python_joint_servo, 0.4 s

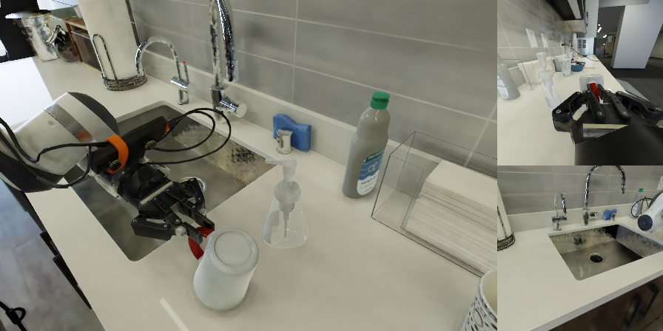R joints -4 14 12 -147 -84 91 -17, 393 -208 108, 4 -99 -10, -100 -4 0, 18. Camera 221 -470 463, 58 53 -61, 65 -76 -4
arm.servo_j([-0.067, 0.252, 0.204, -2.560, -1.463, 1.585, -0.299])
arm.gripper.move(0.018)

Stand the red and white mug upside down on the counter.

arm.servo_j([-0.086, 0.296, 0.204, -2.553, -1.420, 1.698, -0.272])
arm.gripper.move(0.000)
